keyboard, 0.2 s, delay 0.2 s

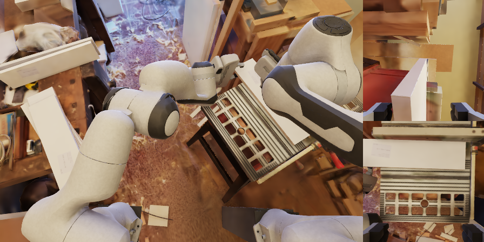R 288 586 318, 1 100 -1, 52 -1 -86, 77. L 268 832 588, 96 12 23, 11 -99 7, 61. Camera 852, 0 93 37, 100 0 0

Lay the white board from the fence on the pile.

L> r1 x39
